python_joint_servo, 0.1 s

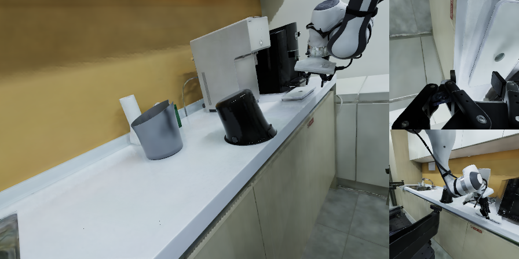R joints -56 28 3 -116 -54 174 91, 463 -534 438, 25 -49 -84, 96 3 27, 55. Camera 190 458 656, 72 -61 -31, -69 -68 -25
arm.servo_j([-0.973, 0.490, 0.051, -2.016, -0.943, 3.041, 1.581])
arm.gripper.move(0.055)

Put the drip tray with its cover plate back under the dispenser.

arm.servo_j([-0.923, 0.506, 0.033, -1.979, -0.935, 2.997, 1.640])
